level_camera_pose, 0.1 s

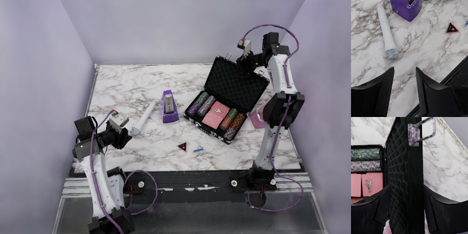R 320 739 693, -60 67 44, 60 1 80, 55. L -211 762 351, 56 53 64, 76 0 -66, 39. Camera 941, 0 87 50, 100 0 0
R580685423440567544560501580055 L447690338556553564576500434039

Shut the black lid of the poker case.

R573681415450573547561491579055 L447690338556553564575500434040
